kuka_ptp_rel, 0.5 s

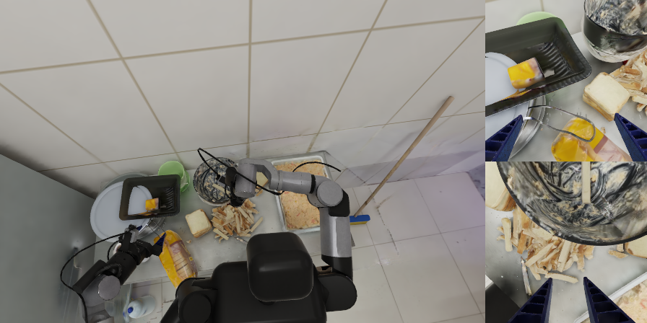R joints -111 -33 71 -85 -102 86 -65, 355 55 209, 6 16 -99, 82 -57 -4, 36. L joints 66 51 69 -129 126 53 135, 241 418 239, 74 -31 -59, -37 -93 3, 103. Camera 56 55 1244, 42 -2 -91, -8 -100 -1

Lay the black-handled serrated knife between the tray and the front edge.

R: PTP_REL {A1 2.49, A2 -4.38, A3 0.64, A4 -12.98, A5 -1.00, A6 -0.92, A7 8.23}
R: GRIP(36.4)
